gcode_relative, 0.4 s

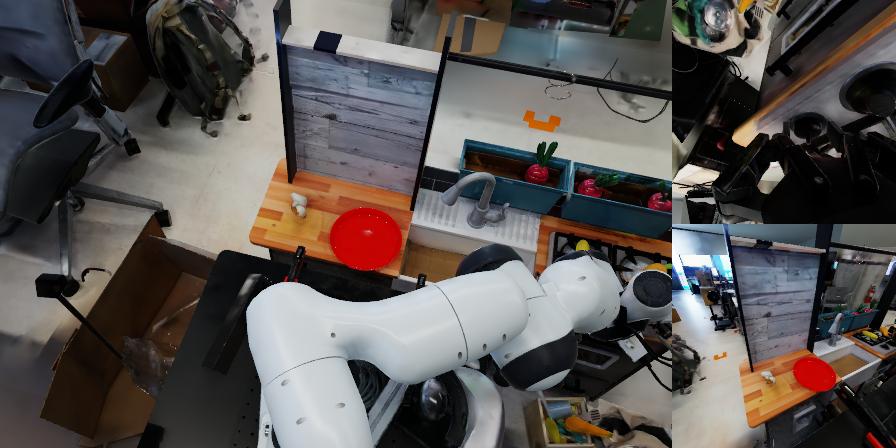R 510 -634 28, 34 -34 -88, 68 73 -2, 52. Camera -185 -96 1265, 50 15 -85, 29 -96 0

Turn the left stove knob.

G91 G1 X-0.5 Y0.9 Z24.7 A0.0 B0.0 C0.0 S51.0
